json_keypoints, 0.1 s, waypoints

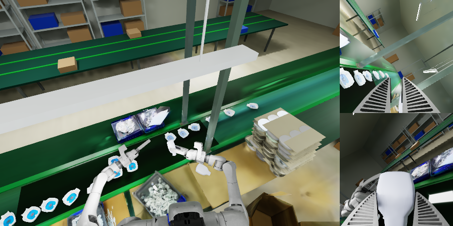R 522 -5 264, 50 86 -12, 60 -44 -67, 80. L 582 183 288, 62 -78 6, -40 -26 88, 24. Camera -113 58 1300, 69 -5 -72, -9 -100 -2
{"right": {"points": [462.0, -108.2, 279.5, 491.6, 17.1, 297.9, 551.6, -27.3, 231.1]}, "left": {"points": [507.2, 276.3, 280.9, 573.1, 177.0, 306.8, 590.7, 188.4, 268.5]}}

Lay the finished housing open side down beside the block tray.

{"right": {"points": [421.3, -129.1, 261.2, 451.2, -6.1, 246.7, 503.1, -54.3, 198.3]}, "left": {"points": [487.3, 318.9, 258.1, 564.3, 224.6, 267.7, 578.2, 243.0, 228.4]}}
